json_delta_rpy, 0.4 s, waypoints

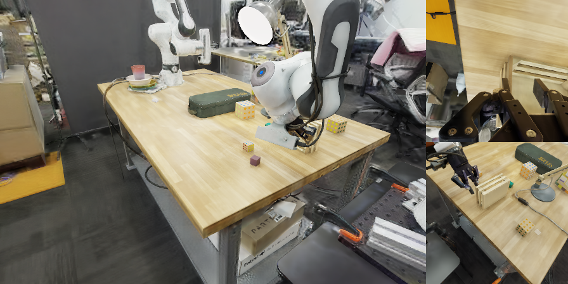R 425 -98 68, 1 -66 -75, 99 10 -8, 38. Camera 16 563 460, 72 -50 -49, -58 -82 -1

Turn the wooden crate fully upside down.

{"arm": {"position": {"x": 7.3, "y": 17.1, "z": 60.9}, "rotation": {"roll": 15.2, "pitch": 6.5, "yaw": 26.9}}}
